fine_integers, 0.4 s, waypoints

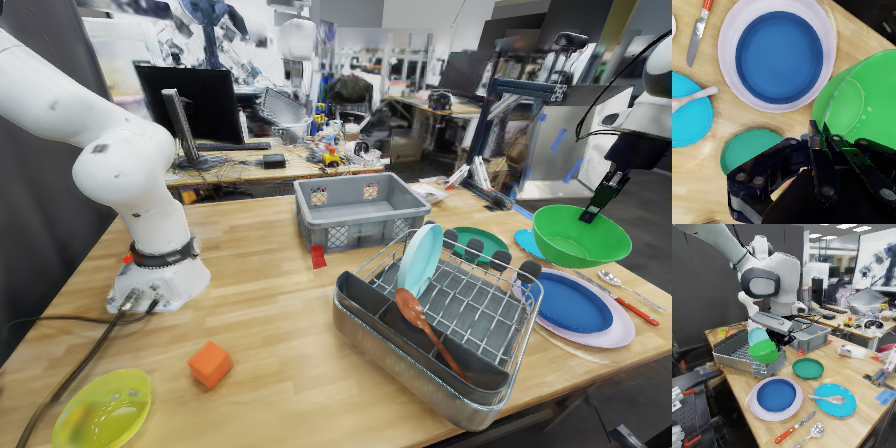R 495 -87 239, -4 21 -98, -42 89 20, 4. Camera 177 574 527, 80 -25 -55, -28 -96 3
49453,-8676,23947,-6755,30447,3296,377

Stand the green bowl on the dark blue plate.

48794,-13928,20991,-6947,30560,4380,24
